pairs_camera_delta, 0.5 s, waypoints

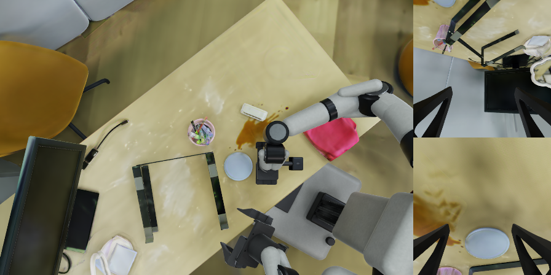R 192 86 1149, 1 6 100, -1 100 -6, 89. L 65 222 835, -54 -22 81, -45 89 -6, 89. Camera 1200, 0 -7 -100

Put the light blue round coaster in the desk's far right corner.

R: position x=-44 y=+15 z=+31 rotation rx=-0.3 ry=-0.7 rz=-1.5
